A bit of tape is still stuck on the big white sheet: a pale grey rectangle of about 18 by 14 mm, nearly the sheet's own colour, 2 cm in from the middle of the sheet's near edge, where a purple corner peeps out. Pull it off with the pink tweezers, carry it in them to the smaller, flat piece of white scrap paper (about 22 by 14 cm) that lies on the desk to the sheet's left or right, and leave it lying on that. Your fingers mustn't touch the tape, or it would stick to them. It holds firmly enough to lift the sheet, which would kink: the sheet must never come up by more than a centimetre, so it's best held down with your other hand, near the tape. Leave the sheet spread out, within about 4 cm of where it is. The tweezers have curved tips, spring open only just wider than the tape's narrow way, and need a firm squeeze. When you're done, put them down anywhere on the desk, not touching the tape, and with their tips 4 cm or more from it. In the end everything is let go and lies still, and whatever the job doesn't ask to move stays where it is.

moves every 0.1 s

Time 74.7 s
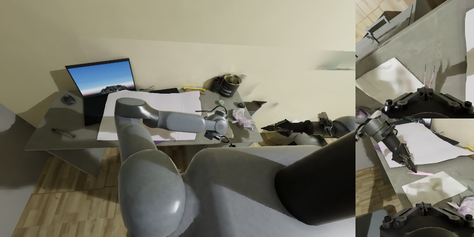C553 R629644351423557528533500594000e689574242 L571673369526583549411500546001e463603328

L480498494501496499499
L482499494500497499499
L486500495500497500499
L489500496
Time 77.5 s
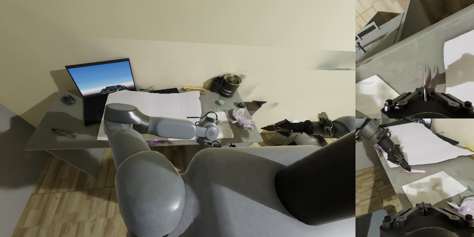C553 R629644351423557528533500594000e689574242 L561679366522583551408500540006e455605323

L500489500
L500477499500500500506
L498469498500500500506
L498461495501500499525
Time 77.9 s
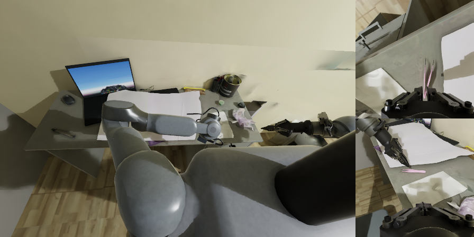C553 R629644351423557528533500594000e689574242 L560670365522583551408500539014e454602323

L496457491501500499522
L497459490501501499532
L497463492501501500521
L499479496501500500513e499485506
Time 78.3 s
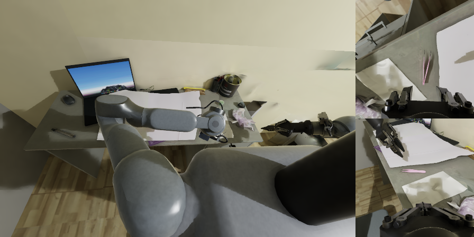C553 R629644351422557528533500594000e689574242 L558656361522583551408501540047e452596324

L501491500e500490504
hold
hold
hold
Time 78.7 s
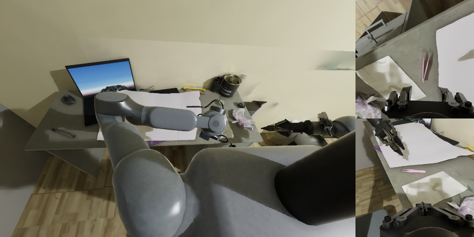C553 R629644351422557528533500594000e689574242 L558655361522583551408500539049e452594325

hold
hold
hold
hold
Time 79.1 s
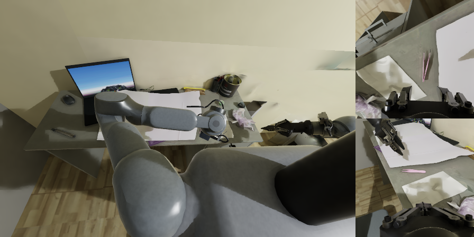C553 R629644351422557528533500594000e689574242 L558655361522583551408500539049e452594325

hold
hold
hold
hold
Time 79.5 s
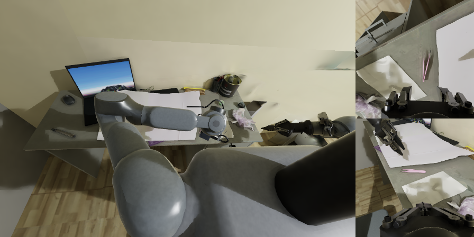C553 R629644351422557528533500594000e689574242 L558655361522583551408500540049e452594325

hold
hold
hold
